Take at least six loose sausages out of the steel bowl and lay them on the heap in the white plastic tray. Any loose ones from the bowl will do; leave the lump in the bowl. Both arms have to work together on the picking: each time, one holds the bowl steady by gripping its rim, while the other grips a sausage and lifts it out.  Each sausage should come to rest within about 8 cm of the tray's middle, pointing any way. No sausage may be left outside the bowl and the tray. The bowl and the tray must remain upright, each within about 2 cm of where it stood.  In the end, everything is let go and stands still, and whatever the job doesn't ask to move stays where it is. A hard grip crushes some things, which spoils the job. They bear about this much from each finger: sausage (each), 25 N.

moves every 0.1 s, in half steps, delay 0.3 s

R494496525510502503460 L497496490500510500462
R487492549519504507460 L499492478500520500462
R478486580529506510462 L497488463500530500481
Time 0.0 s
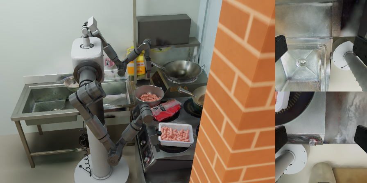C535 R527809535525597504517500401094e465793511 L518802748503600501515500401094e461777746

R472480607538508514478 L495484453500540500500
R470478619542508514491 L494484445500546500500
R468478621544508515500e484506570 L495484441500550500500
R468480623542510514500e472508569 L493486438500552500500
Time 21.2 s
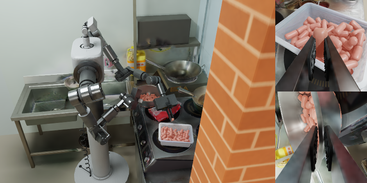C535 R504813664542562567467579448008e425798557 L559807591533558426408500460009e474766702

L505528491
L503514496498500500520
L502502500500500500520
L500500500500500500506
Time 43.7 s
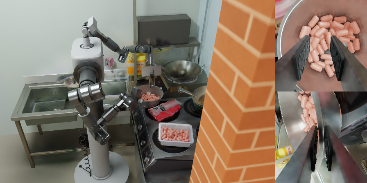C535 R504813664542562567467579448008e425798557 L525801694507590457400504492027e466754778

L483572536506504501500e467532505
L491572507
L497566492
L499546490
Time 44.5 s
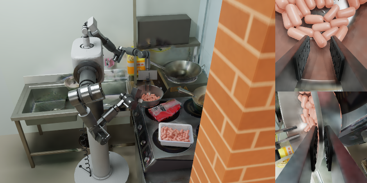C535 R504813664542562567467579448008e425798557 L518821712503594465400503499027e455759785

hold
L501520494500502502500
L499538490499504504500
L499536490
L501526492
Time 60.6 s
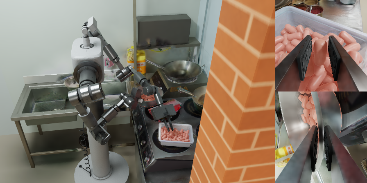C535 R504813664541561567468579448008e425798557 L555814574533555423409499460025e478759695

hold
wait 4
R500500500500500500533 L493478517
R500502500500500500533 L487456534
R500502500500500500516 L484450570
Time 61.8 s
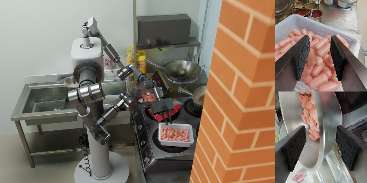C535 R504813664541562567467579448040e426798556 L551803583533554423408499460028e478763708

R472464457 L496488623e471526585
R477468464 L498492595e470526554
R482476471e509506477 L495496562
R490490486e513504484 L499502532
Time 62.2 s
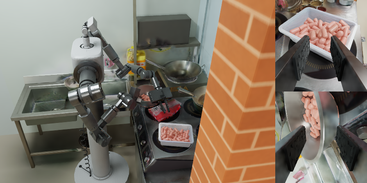C535 R500807658542561567468579447040e427800552 L550797610533555423408499460028e472772727

R496500497 L501502508
hold
hold
hold
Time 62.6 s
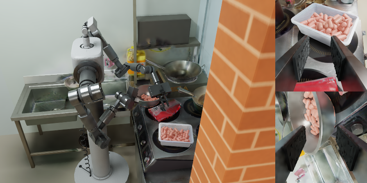C535 R497803653542562567468579448040e426800549 L550796621533555423408499460028e469774735

hold
hold
hold
hold
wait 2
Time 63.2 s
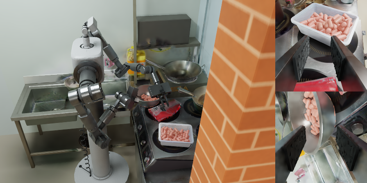C535 R497803653542562567467579448040e426800549 L550796621533555423408499460028e469774735

hold
hold
hold
hold
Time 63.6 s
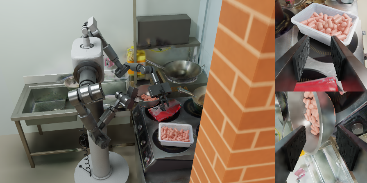C535 R497803653542562567467579448040e427800549 L550796621533555423408499460028e469774735

done
